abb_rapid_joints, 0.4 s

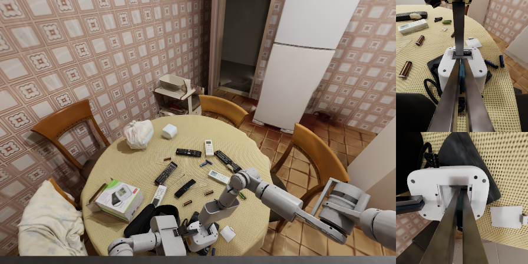R joints -52 94 37 -46 48 71 10, 349 -42 49, -13 31 -94, 39 -86 -34, 0. L joints -78 -88 144 -93 -8 33 20, 317 16 77, 33 -72 -60, -91 -41 0, 0. Torso joints 425. Base. Camera 56 -1 879, 75 0 -66, 0 -100 0
T_ROB_R: MoveAbsJ [-51.7,94.2,36.8,-46.1,48.4,70.9,10.3], vmax, fine, tool0;
T_ROB_R: g_MoveTo 0.0;
T_ROB_L: MoveAbsJ [-77.9,-87.6,144.2,-93.4,-7.5,33.1,20.2], vmax, fine, tool0;
T_ROB_L: g_MoveTo 0.0;
Set_torso [424.7];
Set_base [0.0,0.0,0.0];

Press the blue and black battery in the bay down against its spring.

T_ROB_R: MoveAbsJ [-50.3,91.8,36.0,-51.4,49.7,75.0,10.7], vmax, fine, tool0;
T_ROB_R: g_MoveTo 33.8;
